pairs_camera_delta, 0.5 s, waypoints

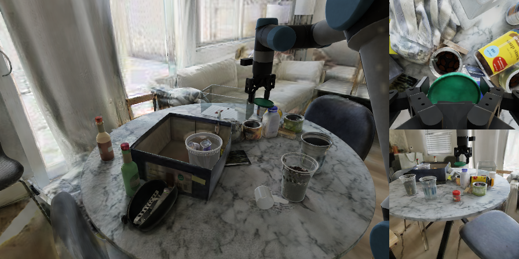R 265 -126 988, 2 89 45, 86 -25 45, 76. Camera 520, -3 -89 -46

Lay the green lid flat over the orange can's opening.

position x=-41 y=+13 z=+19 rotation rx=-0.2 ry=-5.8 rz=-2.9 grip=-40
